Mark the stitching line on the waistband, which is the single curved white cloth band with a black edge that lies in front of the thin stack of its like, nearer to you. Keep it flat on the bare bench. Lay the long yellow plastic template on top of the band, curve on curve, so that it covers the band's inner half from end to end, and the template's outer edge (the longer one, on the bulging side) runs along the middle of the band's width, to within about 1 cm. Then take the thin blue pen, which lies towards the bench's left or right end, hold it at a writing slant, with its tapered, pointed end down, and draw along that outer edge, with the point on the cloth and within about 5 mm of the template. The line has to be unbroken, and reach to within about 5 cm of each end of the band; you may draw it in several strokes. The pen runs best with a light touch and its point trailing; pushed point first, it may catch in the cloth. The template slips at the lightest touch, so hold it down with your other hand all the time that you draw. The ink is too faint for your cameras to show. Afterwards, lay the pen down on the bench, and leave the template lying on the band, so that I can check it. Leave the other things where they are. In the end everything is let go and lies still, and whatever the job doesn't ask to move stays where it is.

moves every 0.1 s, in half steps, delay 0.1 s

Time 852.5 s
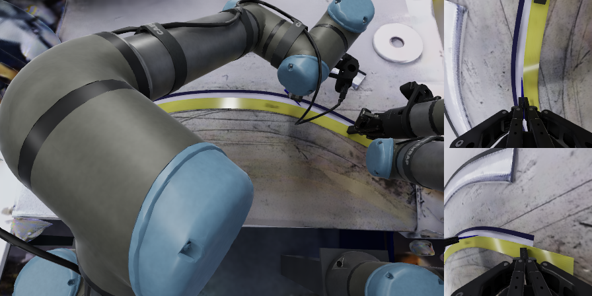C571 R586685323456586525576551459000 L546676347489599503467499406005

L472498504502494502495
L463498508502492502495
L465496509500492500495
L476496507
L476496505502494500495
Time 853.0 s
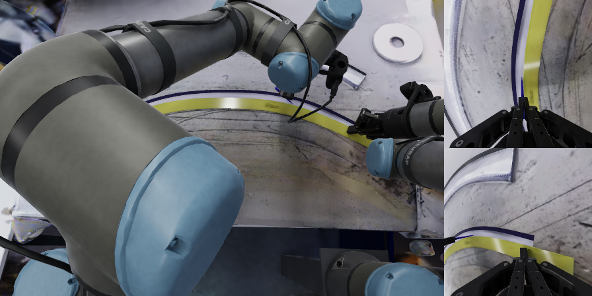C571 R586685323456586525576551459000 L540676348488599503471499404005

L472498504502494502495
L464498506502492502495
L464498506500494502495
L475498503
L475496503500494502495
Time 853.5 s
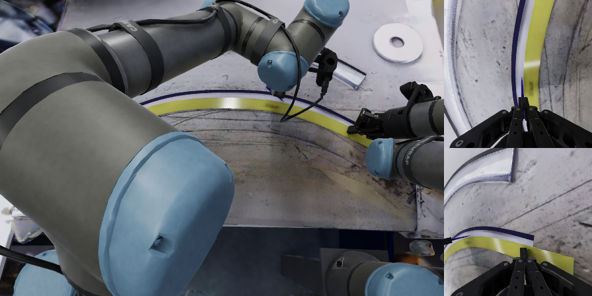C571 R586685323456586525576551459000 L533676349487599503476500403005

L472496504502494502495
L464496506502492502495
L464498504502494502495
L475498503
L475498503500494500495
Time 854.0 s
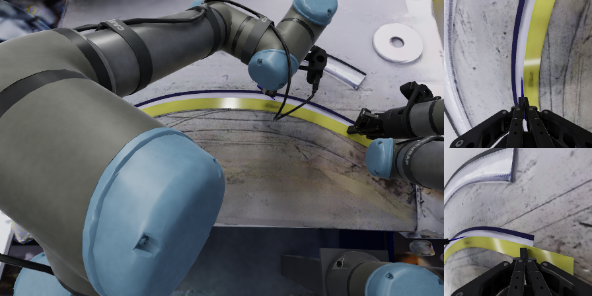C571 R586685323456586525576551459000 L527675350485599503480500402005

L472498504500494500495
L465498502500492502495
L465498502502494502495
L473496500
L473496502502496500495
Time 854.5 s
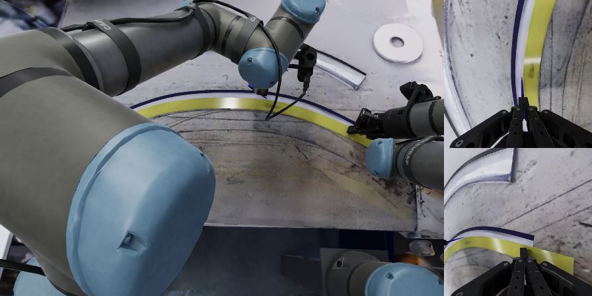C571 R586685323456586525576551459000 L521676351484599502485500401005

L473496502500494502495
L465498502500492502495
L465498502500492502495
L473498500
L475498501
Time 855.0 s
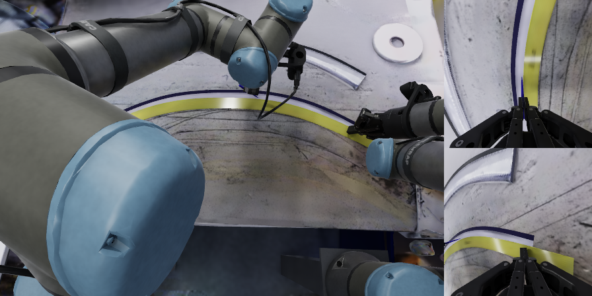C571 R586685323456586525576551459000 L515675351483598501489500401005

L473498500500496502495
L465498502
L463498502502494502495
L473498500
L474496498502496502495
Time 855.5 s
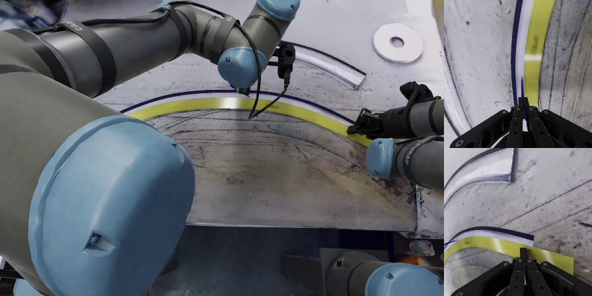C571 R586685323456586525576551459000 L509676352481598501492500400005

L473496500
L463498500500496502495
L465498500500496502495
L474498498
L476498499
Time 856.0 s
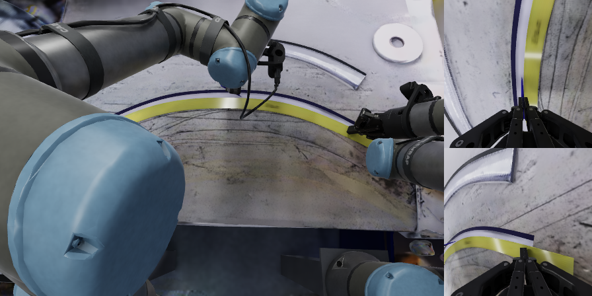C571 R586685323456586525576551459000 L502675352480598501495500400005

L471498500500496502495
L465498500
L465498500
L474498498
L476498499502498502495
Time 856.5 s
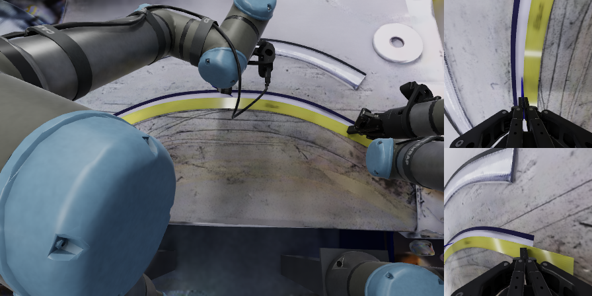C571 R586685323456586525576551459000 L496676352479598500497499400005

L476498499
L474498498
L476498499500498502495
L478498499
L480498500
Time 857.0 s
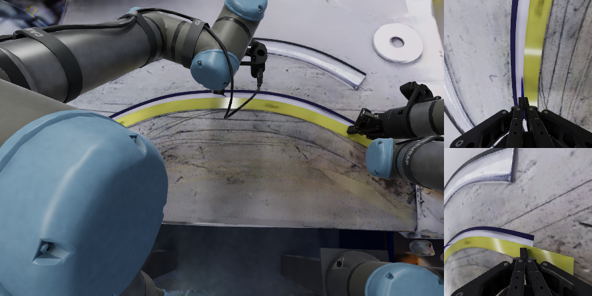C571 R586685323456586525576551459000 L491676352477597500498500400005

L484498499
L486498499500498500495
L484498499
L484498499
L486498499
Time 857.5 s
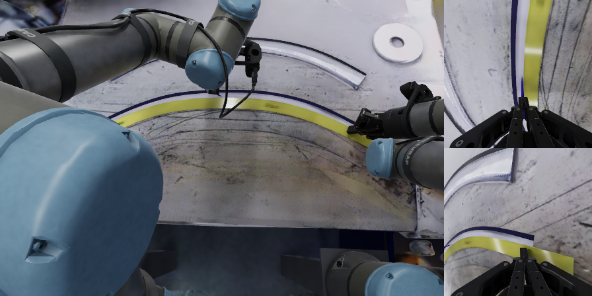C571 R586685323456586525576551459000 L488676352477597500499500400005

L488498499500498502495
L488498499
L490498498
L492498500
L492498500
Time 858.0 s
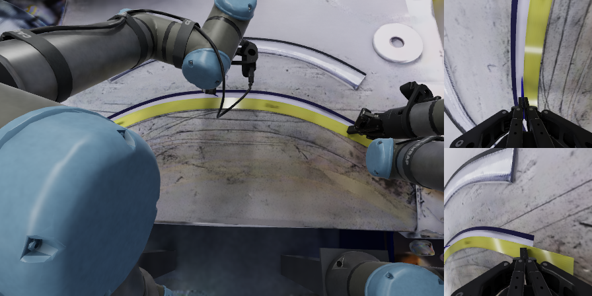C571 R586685323456586525576551459000 L486676352476597499500499400005

L492498500
L492498498
L492498498
L492498498
L492498498
